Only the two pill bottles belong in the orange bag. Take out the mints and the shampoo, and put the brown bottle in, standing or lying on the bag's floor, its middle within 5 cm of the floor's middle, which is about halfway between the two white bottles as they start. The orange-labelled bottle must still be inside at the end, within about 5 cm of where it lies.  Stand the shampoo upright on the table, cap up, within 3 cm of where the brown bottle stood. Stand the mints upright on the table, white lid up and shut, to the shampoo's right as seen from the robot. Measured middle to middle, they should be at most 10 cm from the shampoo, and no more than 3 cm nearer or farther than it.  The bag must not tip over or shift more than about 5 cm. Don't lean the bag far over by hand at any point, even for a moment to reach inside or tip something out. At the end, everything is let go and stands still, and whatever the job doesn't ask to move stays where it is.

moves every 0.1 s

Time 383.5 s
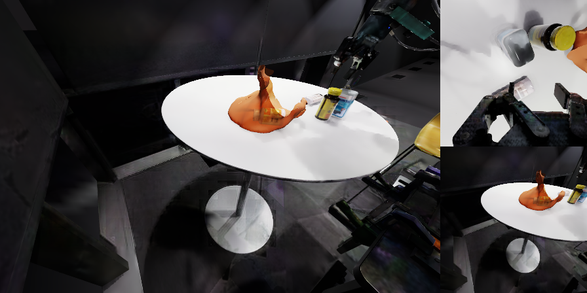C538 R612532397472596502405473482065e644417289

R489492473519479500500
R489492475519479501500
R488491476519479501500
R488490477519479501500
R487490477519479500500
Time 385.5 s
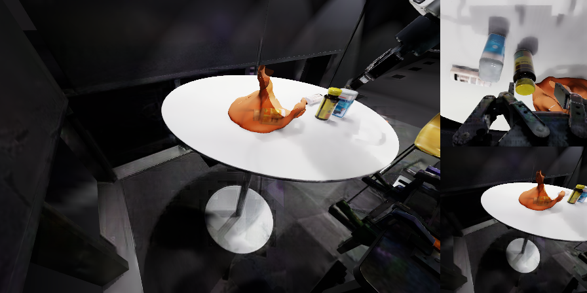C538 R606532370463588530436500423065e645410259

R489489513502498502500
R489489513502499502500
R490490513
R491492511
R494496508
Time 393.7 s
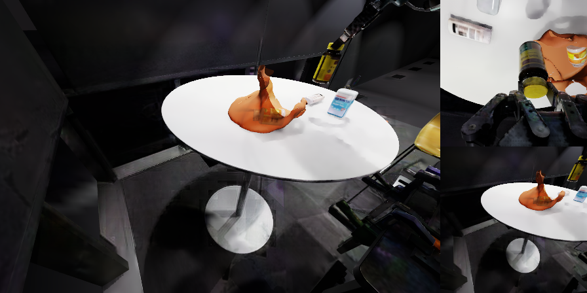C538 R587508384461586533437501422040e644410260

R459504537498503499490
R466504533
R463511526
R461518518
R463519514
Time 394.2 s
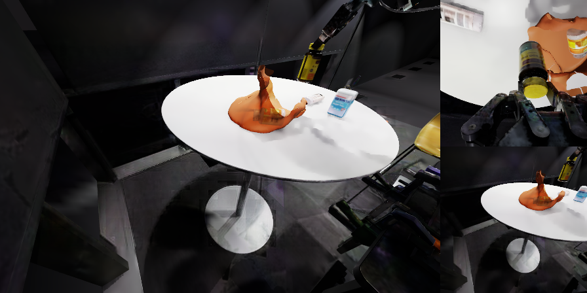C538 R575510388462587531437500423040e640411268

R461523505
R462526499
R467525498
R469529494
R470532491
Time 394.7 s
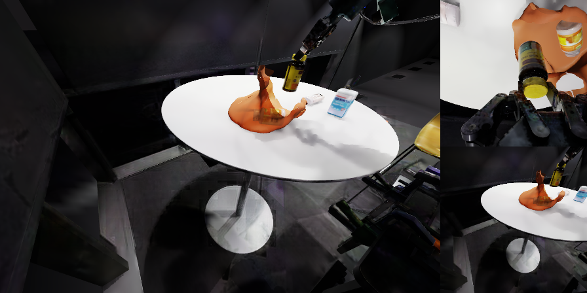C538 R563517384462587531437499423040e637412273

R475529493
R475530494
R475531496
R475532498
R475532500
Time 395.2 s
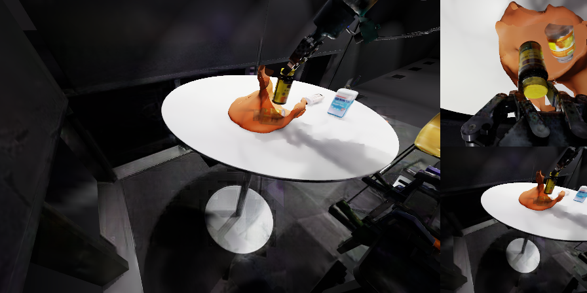C538 R555526378462587531436500423040e633414277

R478529502
R481526504
R484522506
R485518507
R488513509
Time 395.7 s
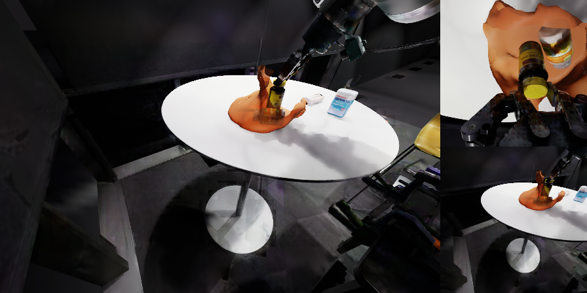C538 R550533376463587531436500423040e630416281

R489512509
R489512510
R490511511
R489513511
R489514511
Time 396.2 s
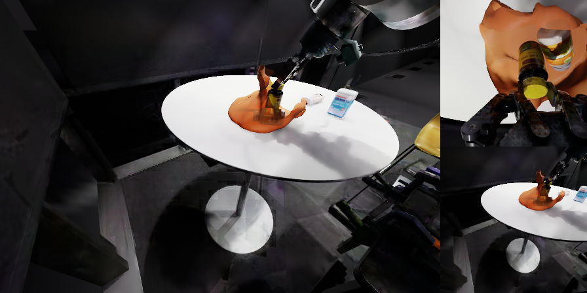C538 R549536376463587531436500423040e629417283

R489513511
R490510511
R490508512
R491506512
R491505512
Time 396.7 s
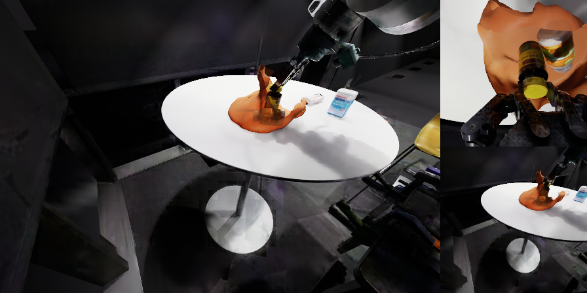C538 R548537376463587531436500423040e628417284

R492505511
R493506510
R495505507
R497503504
hold
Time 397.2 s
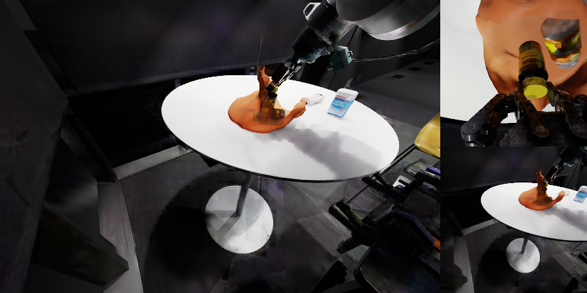C538 R546538379462586533435500424040e627419287

hold
R502501498
R502501498
R502501498
R502501498
R502501498
R502500498
R502501498
R502500498
R502500498
R502500498
R502500498
R502500498
R502500498
R502500498
R502500498
R502500498500500500516
R502500498500500500516
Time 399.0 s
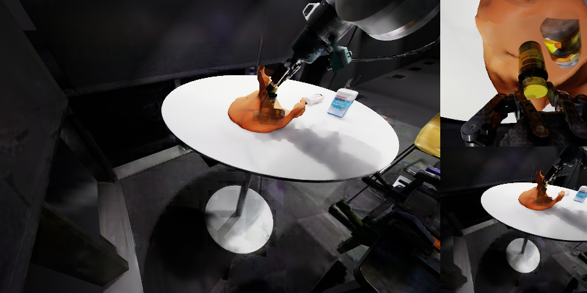C538 R546538379462586533435500424040e627419287

R502500498500500500516
R500499500500500500510
R498495502
R498494503
R498495503
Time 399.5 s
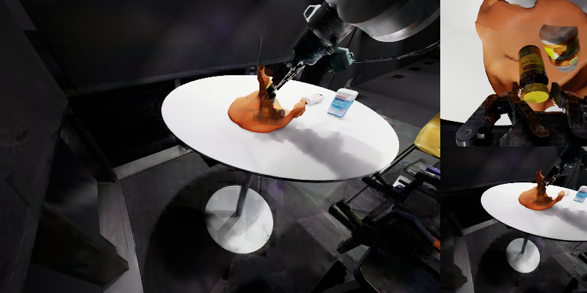C538 R547539378463587532435500424056e627419287

R498496503
R498498502
R498500502
R499501501
R504486498
R509472495
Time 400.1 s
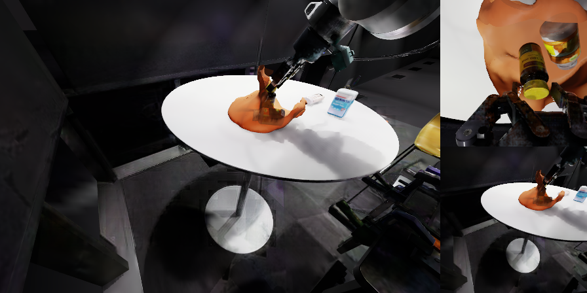C538 R547537379462586533435501424056e628418285

R517467497499495495500
R525468496498491489500
R531474499498487483500
R535480503498485479500
R533487507498485478500
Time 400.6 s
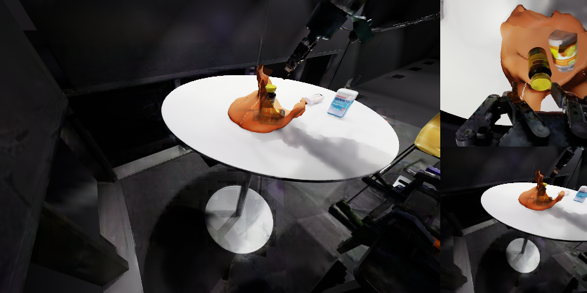C538 R556527379472592528446509416056e633414278

R530492510498485477500
R528497513498485477512
R528501515498484477512
R527506519498483477509
R526511523498483477500
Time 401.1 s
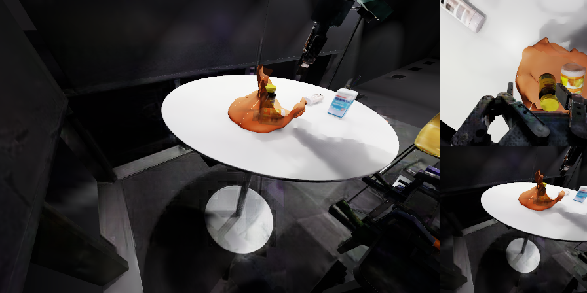C538 R567525382494597524467521408068e634414279

R525517526498483477500
R524522529497483477500
R523524529497482477500
R521524529497482477500
R520523529497482476500
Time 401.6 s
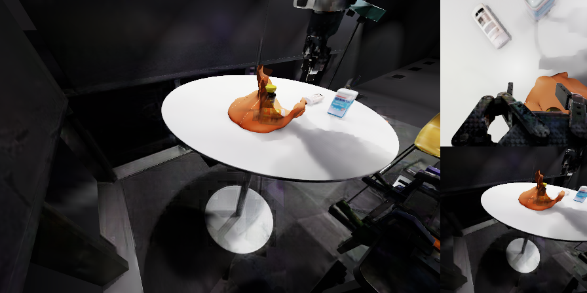C538 R578530389516596523494524403068e631418287

R519522528498482476500
R518522528498483476500
R518522528498483476500
R519521528498483476500
R520521528498483476500
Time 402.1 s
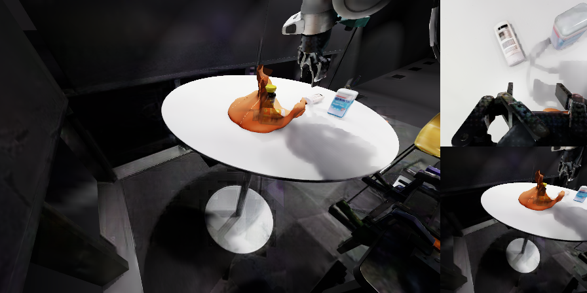C538 R587537397538589527520520404068e626423295

R520521528498483476500
R519520528498483476500
R512516522498487482500
R510514520498489484500
R510512518499490485500
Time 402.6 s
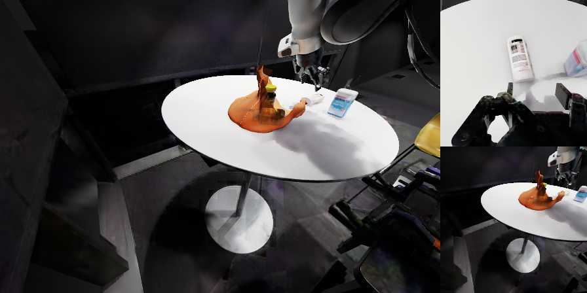C538 R594542403551580532539512409068e622428300

R510510518499490485500
R508510515499492487500
R506509514499493489500
R505508513500493490500
R504507512500494491500
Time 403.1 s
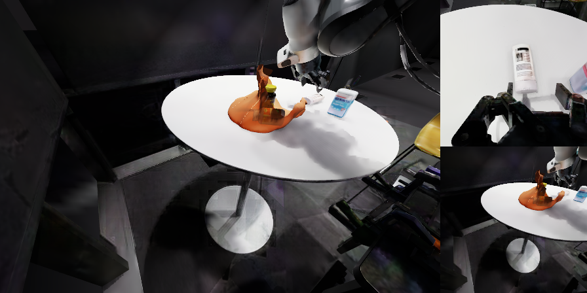C538 R598545407558573537549505413068e619431303

R504507511500494491500
R504507511500494491500
R503506510500495491500
R501505509500497493500
R499504507500498495500
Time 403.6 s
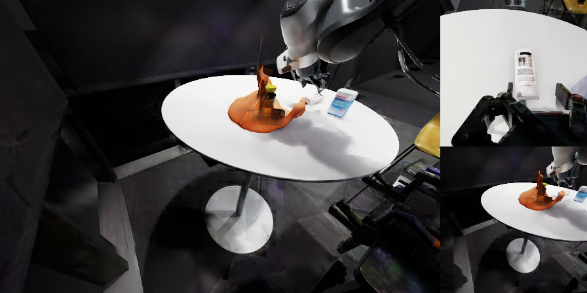C538 R600546409560569540553502415068e618433304

R498503506500498496500
R498502506500498497500
R499502505500499497500
R499503504
R499503503
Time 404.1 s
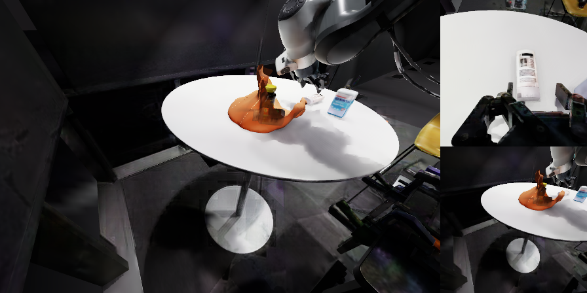C538 R600547410562568540554500416068e617434304

R499502502
hold
hold
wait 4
R505509502500499500500
R509516505
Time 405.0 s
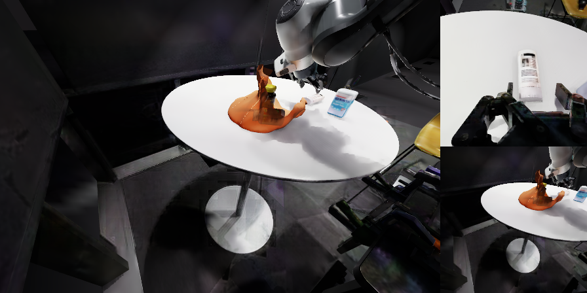C538 R600548411562567541555500416068e616435305

R512522507
R509521506
R505521506
R503519506501499503500
R501518506501499504500
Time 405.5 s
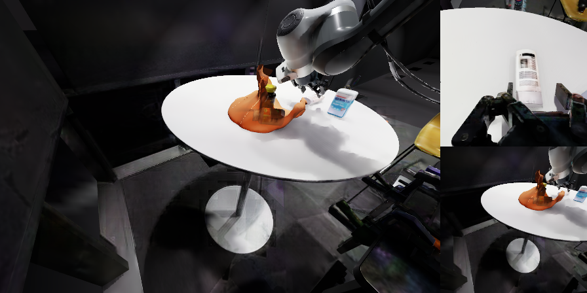C538 R604553412564566540555497417068e615437307

R501517506502500504500
R501517506502500504500
R501516506502500504500
R500516506501500504500
R500515506501500504500
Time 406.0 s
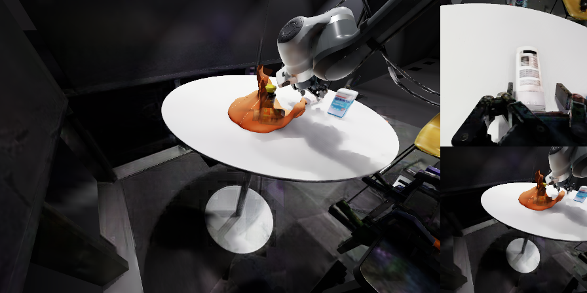C538 R605557413564566541556497417068e615439309

R499512505502500504500
R498510505502500504500
R498508504502501504500
R497507504502501504500
R497506504502501504500
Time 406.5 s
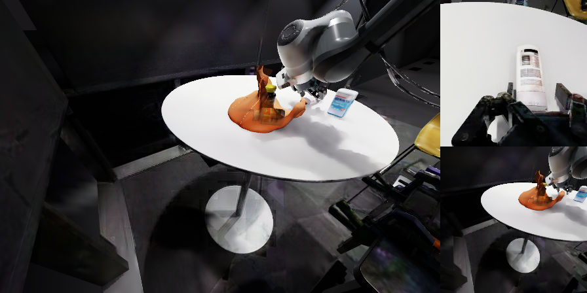C538 R605558413563566541556497417068e615439309

R497506503501501504500
R498506503501500503500
R499504502
R499503501
hold
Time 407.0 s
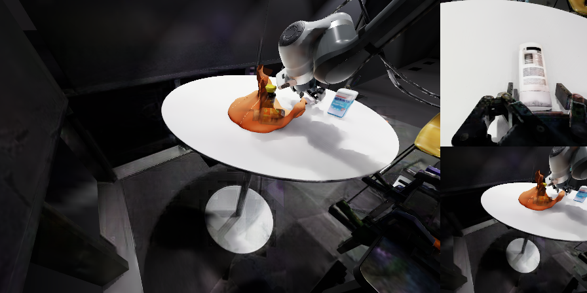C538 R605559414562567541556500417068e615440310

hold
hold
hold
hold
hold
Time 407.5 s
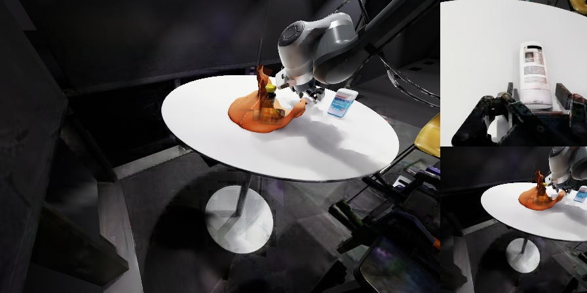C538 R604560414561567542556500417068e615440310

hold
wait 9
R501499499500500500460
R501499499500500500460
R501499499500500500460
R501499499500500500460
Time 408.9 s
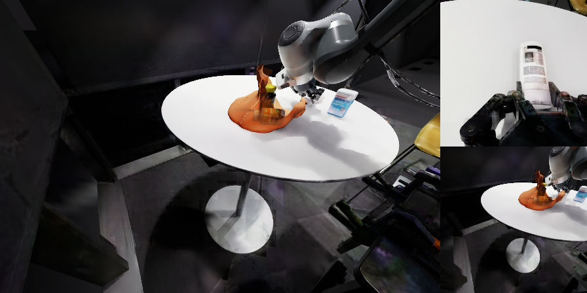C538 R604560414561567542556500417044e615440310

R501499499500500500460
R501499499500500500460
R501499499500500500460
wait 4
R498484496498501503490
R495469494495500507490
R489454488491500513490
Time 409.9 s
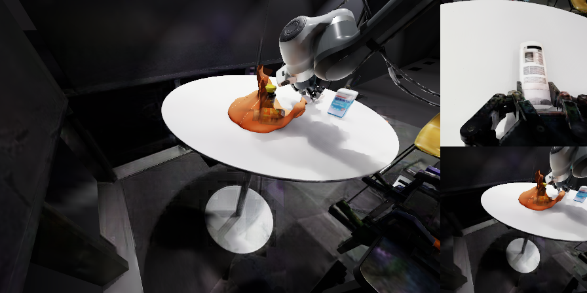C538 R604556415560569540555501417044e617438309

R485444482486500519490
R482440477484499523490
R481441475483498525490
R481446473483498525490
R481451471484497525490
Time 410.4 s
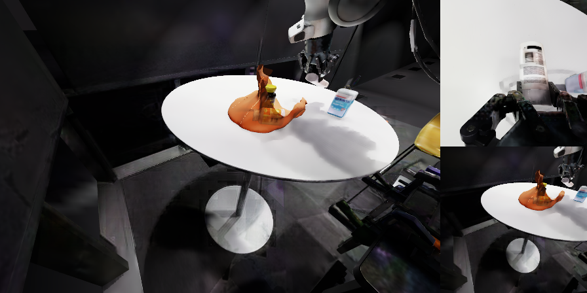C538 R597535409539589525553500415044e628426300

R482458466484497525490
R483462461484497525490
R486468455484498524490
R488472451484498523490
R491481460488498518490
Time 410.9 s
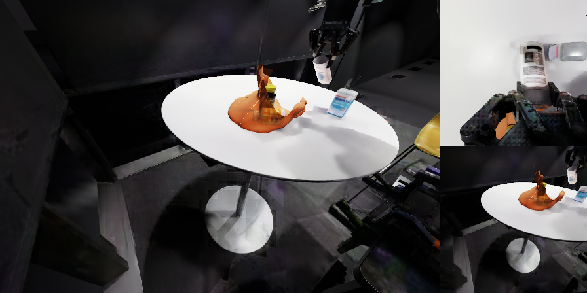C538 R592522396511599507553500415044e636418290

R492484458489498518490
R492486455489498518490
R493488459490498517490
R495489459489498519490
R496490458488498521490
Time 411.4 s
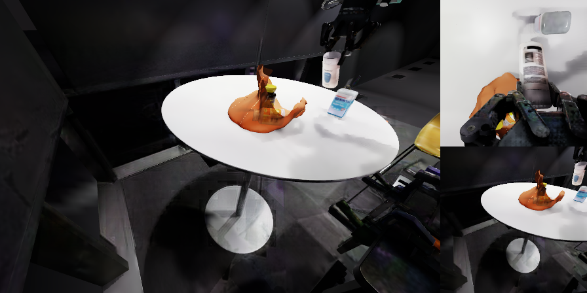C538 R590519382491599492553498415044e640414282

R501501465487498524490
R506510474487499526490
R512523488487499526490
R515530499488499524490
R510526506491499519490
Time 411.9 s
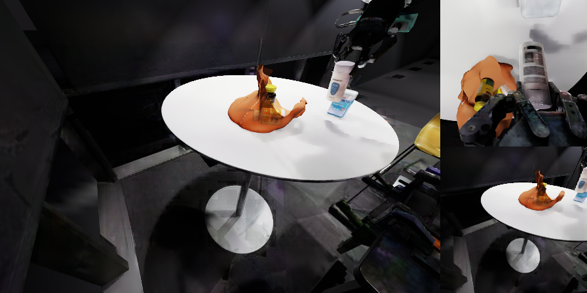C538 R596525372466591476554498416044e643414282

R506526511492499517490
R502522513493499516490
R500518514494499516490
R499514516495499515490
R498509516496499512490
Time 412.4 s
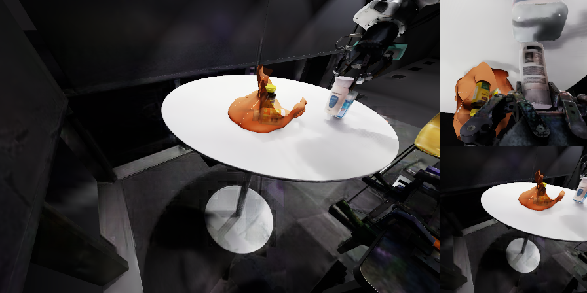C538 R600534372454583468554497416044e645417291

R497507516497499511490
R496504516498499510490
R496504515498499510490
R497504515498499510490
R497504515498500510490
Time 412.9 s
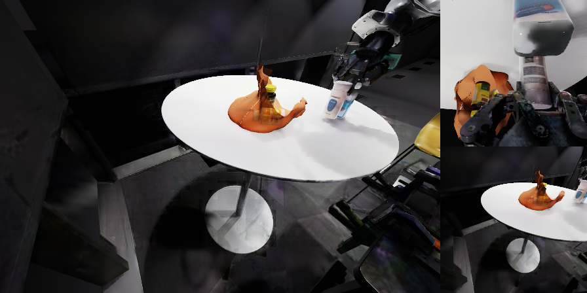C538 R601537373449578464554497416044e647420297

R498505515498500509490
R497503514499500508490
R495500513500500507490
R494498513501500506490
R493496512501499506490
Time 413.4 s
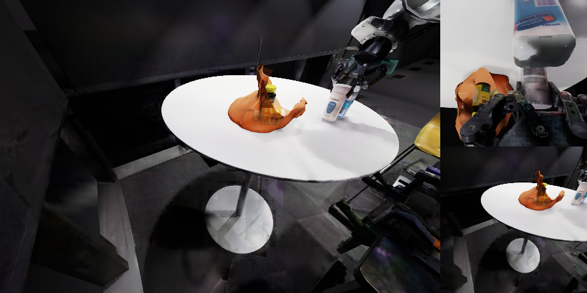C538 R602540374447576463554497416044e648422299

R494496512501499506490
R494496511501499506490
R495498510501500505490
R497500507
R498501504
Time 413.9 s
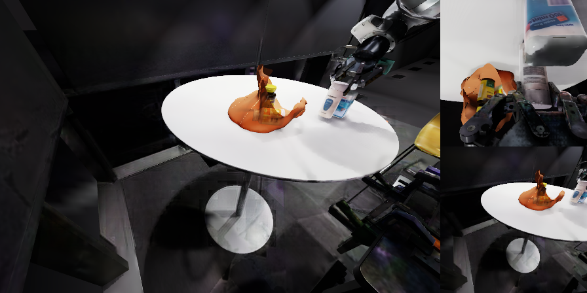C538 R601538377443574464554501416044e648423301

hold
hold
R499499498
R499499498
R500499498
